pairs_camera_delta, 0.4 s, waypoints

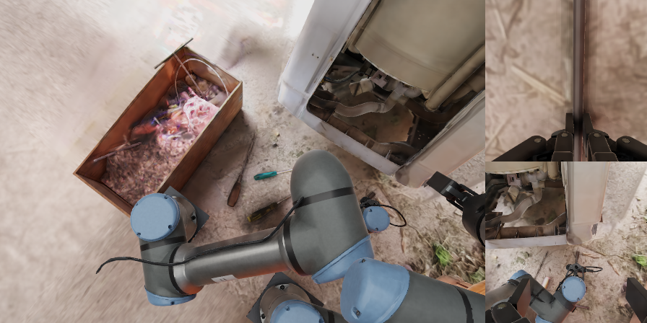R 392 63 563, 27 -15 95, 80 58 -13, 88. L 384 245 1196, -1 25 97, 68 71 -18, 10. Camera 1232, 0 -25 -97

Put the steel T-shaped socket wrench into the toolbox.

R: grip=+1 | L: position x=+1 y=-8 z=-30 rotation rx=+0.1 ry=+0.0 rz=+0.0 grip=-10
